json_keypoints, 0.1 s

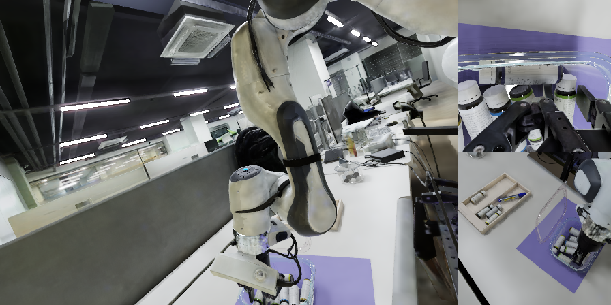R 514 196 29, 29 8 -95, 92 24 30, 28. Camera 138 466 434, 71 -70 -6, -67 -64 -38
{"arm": {"points": [478.4, 186.5, 142.8, 491.3, 190.5, 21.2, 536.1, 202.0, 36.0]}}

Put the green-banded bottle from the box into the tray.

{"arm": {"points": [482.2, 186.0, 138.6, 508.5, 192.6, 21.3, 526.9, 197.5, 27.4]}}
